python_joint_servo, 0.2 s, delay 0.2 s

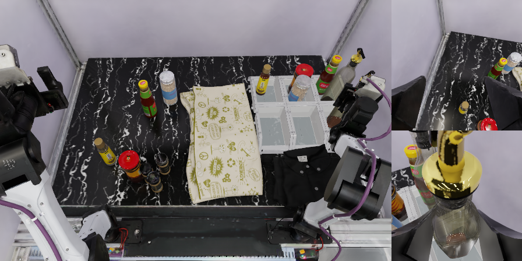R joints -27 86 41 39 0 0, 408 -511 189, 89 -45 -10, -45 -89 1, 57. L joints 25 57 100 -55 13 3, 230 380 462, 96 21 -20, 22 -98 1, 86. Camera -177 6 953, 51 2 -86, 0 -100 -2
right.servo_j([-0.472, 1.505, 0.720, 0.676, -0.006, -0.007])
right.gripper.move(0.057)
left.servo_j([0.437, 0.989, 1.747, -0.968, 0.231, 0.048])
left.gripper.move(0.086)

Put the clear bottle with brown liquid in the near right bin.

right.servo_j([-0.465, 1.505, 0.721, 0.670, 0.001, -0.003])
right.gripper.move(0.017)
